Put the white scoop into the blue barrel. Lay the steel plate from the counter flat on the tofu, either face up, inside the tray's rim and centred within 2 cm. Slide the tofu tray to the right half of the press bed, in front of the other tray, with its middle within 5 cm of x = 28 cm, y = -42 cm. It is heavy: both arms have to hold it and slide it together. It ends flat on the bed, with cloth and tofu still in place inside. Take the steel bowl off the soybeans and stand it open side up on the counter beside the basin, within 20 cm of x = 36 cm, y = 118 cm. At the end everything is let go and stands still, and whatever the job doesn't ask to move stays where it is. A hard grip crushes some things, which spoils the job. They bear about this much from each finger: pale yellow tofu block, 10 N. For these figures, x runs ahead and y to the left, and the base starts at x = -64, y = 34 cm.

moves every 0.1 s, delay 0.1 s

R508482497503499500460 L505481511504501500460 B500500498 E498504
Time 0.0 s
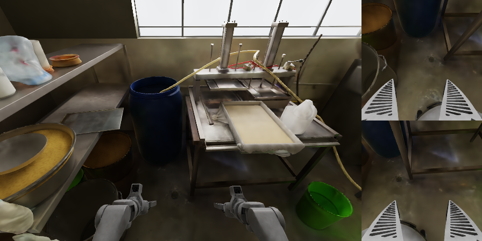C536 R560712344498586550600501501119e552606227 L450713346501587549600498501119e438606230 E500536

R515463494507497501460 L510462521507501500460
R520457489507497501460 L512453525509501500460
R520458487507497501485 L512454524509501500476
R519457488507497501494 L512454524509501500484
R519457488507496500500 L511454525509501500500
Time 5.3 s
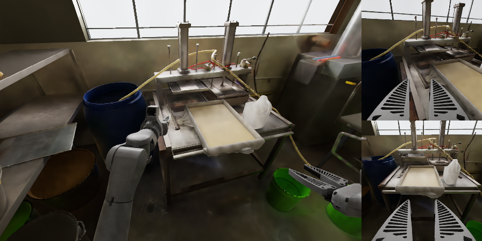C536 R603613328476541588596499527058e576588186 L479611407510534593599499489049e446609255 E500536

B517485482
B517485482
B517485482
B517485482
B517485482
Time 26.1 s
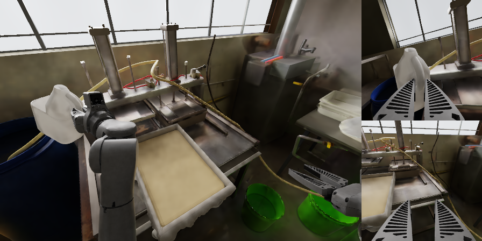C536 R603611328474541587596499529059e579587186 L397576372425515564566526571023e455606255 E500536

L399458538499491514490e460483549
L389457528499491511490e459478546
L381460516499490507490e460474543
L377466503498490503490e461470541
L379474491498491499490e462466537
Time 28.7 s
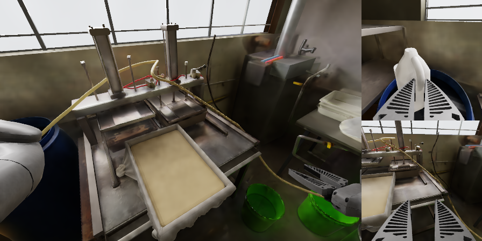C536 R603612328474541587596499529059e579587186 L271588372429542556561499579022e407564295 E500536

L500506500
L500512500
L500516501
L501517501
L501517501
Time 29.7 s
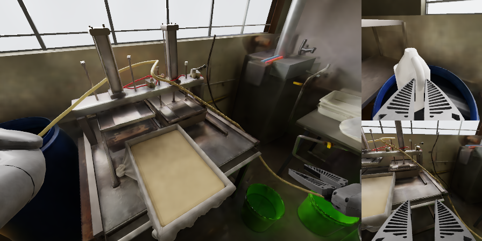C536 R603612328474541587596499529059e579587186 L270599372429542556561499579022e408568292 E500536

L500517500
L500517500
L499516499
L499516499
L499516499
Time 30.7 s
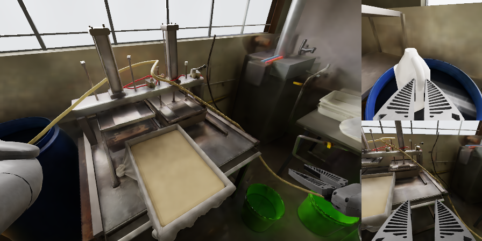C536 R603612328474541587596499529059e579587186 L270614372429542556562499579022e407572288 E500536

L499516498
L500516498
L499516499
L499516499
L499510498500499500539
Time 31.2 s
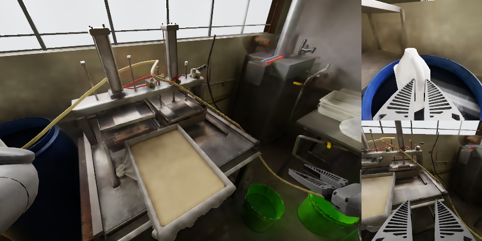C536 R603612328474541587596499529059e579587186 L270621372429542556562499579022e406574285 E500536

L500505498500499499539
L501503499500500499533
L501503499500500499507
L501503499
L501503499
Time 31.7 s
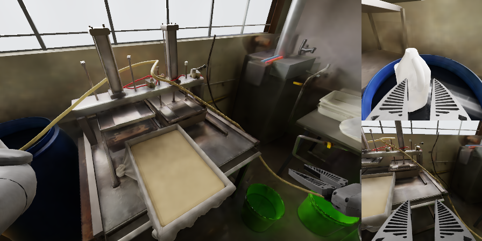C536 R603612328474541587596499529059e579587186 L270623372428542556561499579059e406574285 E500536

L500502499
L507481494
L514461489
L520452487
L524454486
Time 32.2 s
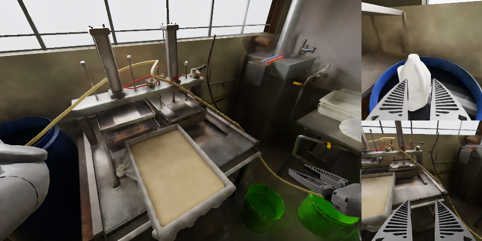C536 R603612328474541587596499529059e579587186 L273613368429542556561499579059e411575289 E500536

L525455484
L526456483
L525456482
L525457482
L515475489
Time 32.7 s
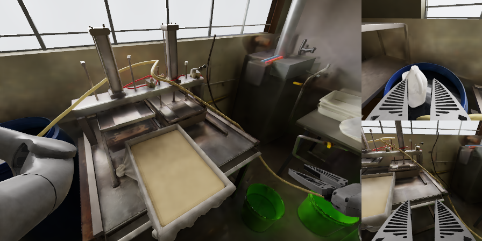C536 R603611328474541587596499529059e579587186 L285590360429542556561499579059e421577295 E500536

L505493496
hold
hold
hold
hold
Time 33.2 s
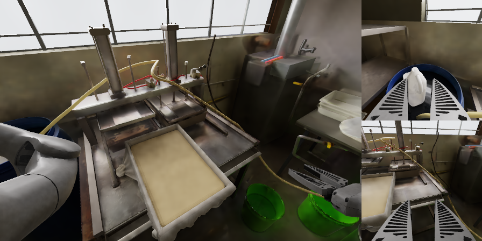C536 R603612328474541587596499529059e579587186 L288586358429542556561499579059e422576296 E500536

L500496502e499499500
L500483509502502502500e497496502
L501465518504503504500e495492504
L503443529506505506500e492486507
L506425535508507508500e489481508
L510410539510508509500e487477509
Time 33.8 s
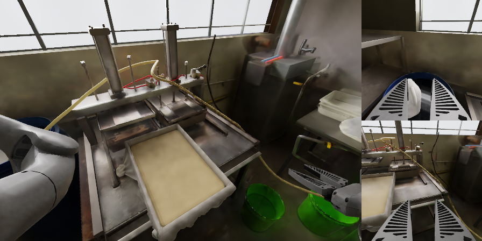C536 R603611328474541587596499529059e579587186 L289569367430534562566499575059e420572298 E500536

L516395541511509511500e486472510
L524383540511510513500e484467510
L533373537511511514500e483463509
L542367533510512515500e482459508
L550365526510512516500e482456506
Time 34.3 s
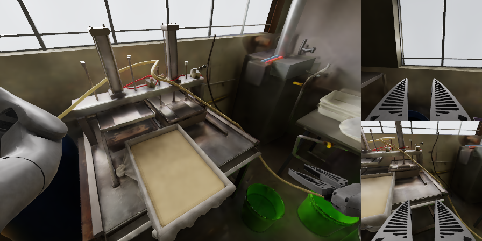C536 R603611328474541587596499529059e579587186 L303512390438507579579504561059e412557302 E500536

L559367520509512517500e483455503
L568372514507513518500e483452500
L574381508505512519500e484451497
L577392502504511519500e485451494
L579407499502510519500e486452490
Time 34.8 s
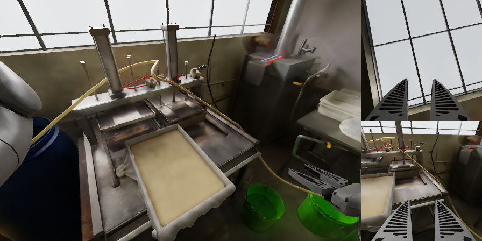C536 R603611328474541587596499529059e579587186 L340449402461481590587526542059e405534303 E500536

L577423497499509519500e487452487
L570441497496508518500e488453484
L562457497494506516500e489455481
L552473497493504515500e490459479
L540488498491503513500e490463477
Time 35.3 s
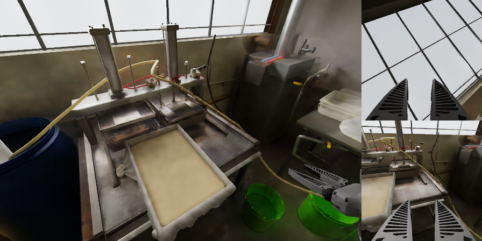C536 R603611328474541587596499529059e579587186 L380420405484480597578557525059e399512296 E500536

L526502500489501511500e491465475
L512513500488499508500e491468474
L498522499487498506500e492472474
L486529497486497504500e492476474
L477536496486496502500e492480474
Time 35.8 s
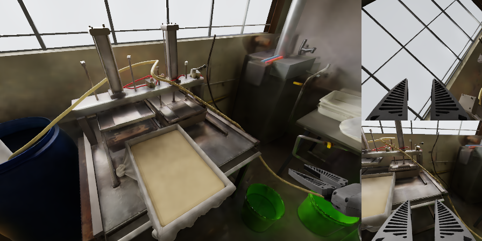C536 R603611328474541587596499529059e579587186 L393430409488502599567574507059e396496285 E500536

L470540493486495499500e492484474
L464544489486495497500e492487475
L461545486487495496500e491490476
L460546484488495494500e491493477
L461546482489495493500e492495479
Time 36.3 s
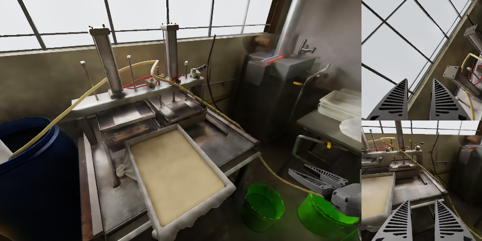C536 R603612328474541587596499529059e579587186 L379457407481530594568573491059e392489274 E500536

L463543481490495492500e493497481
L466542481491495492500e494498483
L471538481492496492500e494499485
L475533482493496493500e495500487
L480528484494497493500e496500489
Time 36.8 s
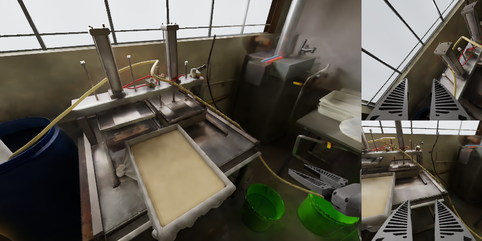C536 R603612328474541587596499529059e579587186 L364481399479549585577561483059e389488266 E500536

L486522487496498494500e496501491
L489515490498498496500e497501493
L493508494499499498500e498501496
L497500497e500500498
L499498499
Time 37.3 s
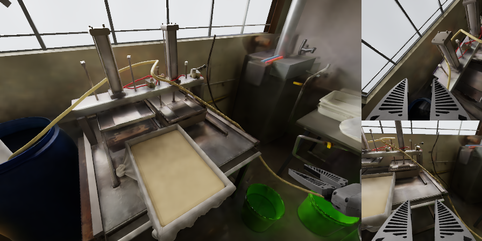C536 R603612328474541587596499529059e579587186 L359491394480556581582554482059e388489263 E500536

hold
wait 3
L502502502499501501500e501499501
L509510508497504506500e501500504
L520521517494508514500e502501507
L531535526490513520500e503502511
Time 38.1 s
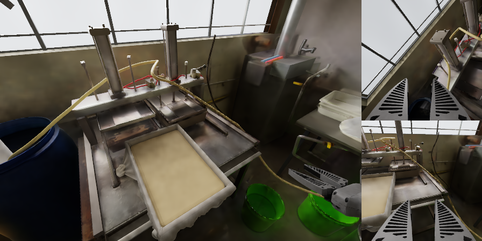C536 R603612328474541587596499529059e579587186 L361493396480557580578559478059e388489264 E500536

L543548531487519524500e504503515
L555563532485524528500e504505517
L567582529484528529500e504507518
L579600519482533529500e504509519
L588616503479537526500e504510519
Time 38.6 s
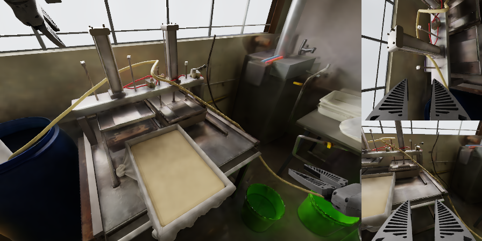C536 R603612328474541587596499529059e579587186 L385526410482568571530573438059e390491271 E500536

L593629483477540523500e505512520
L594636460477542519500e504513519
L557581469486526510500e502508511
L553577455486525507500e502508510
L566604425480533507500e503512513
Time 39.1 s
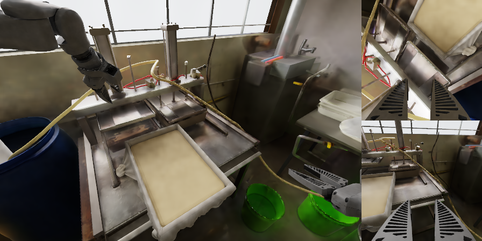C536 R603611328474541587596499529059e579587186 L423581399495586551465546419059e391497279 E500536

L548574441485524505500e502509510
L542561436486522502500e502509509
L547575409481528501500e502511510
L549577389478530500500e502513511
L537553404482524498500e502511508
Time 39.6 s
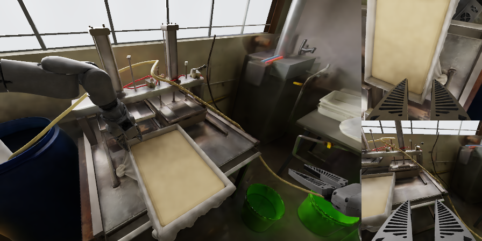C536 R603611328474541587596499529059e579587186 L448622360508598520427519435059e392502284 E500536

L526535425487517498500e501508506
L515519454492510499500e501505503
L507507482497505499500e500502502
L501502496
hold
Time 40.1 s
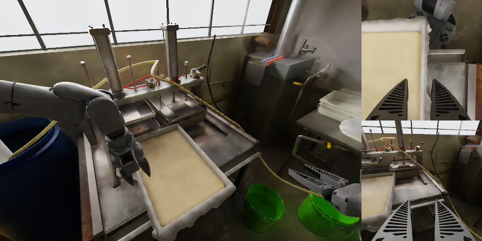C536 R603611328474541587596499529059e579587186 L458635334513599501415511449059e393505286 E500536

hold
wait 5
R499503502500500501500e499502502
R496510509500501503500e497508509
R489519519499501505500e494516518
R483527529499501506500e492523527
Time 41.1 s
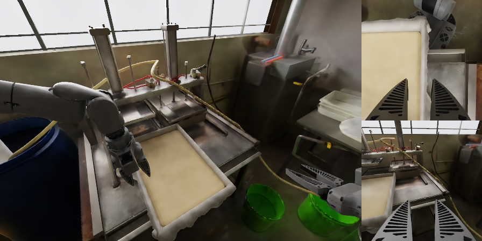C536 R601614330473541587596502529059e578589189 L458635334513599501414511450059e392505286 E500536

R474532539498500507500e490527536
R463534548497499507500e489529544
R451532556497498507500e488528551
R441528561497496506500e486526556
R434523562497494503500e486522560
